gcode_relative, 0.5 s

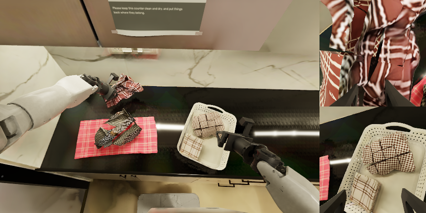R 391 -219 244, 69 17 -71, -7 -95 -30, 71. L 690 328 127, 32 -31 -89, -68 -73 1, 34. Base. Head 0 60. Camera 163 61 895, 50 0 -87, -1 -100 -1

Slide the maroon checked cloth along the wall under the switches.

T1 G91 G1 X0.0 Y0.0 Z0.0 A0.0 B0.0 C0.0 S72.5
T2 G91 G1 X14.3 Y-53.9 Z-6.3 A-0.2 B-0.4 C-16.9 S0.0
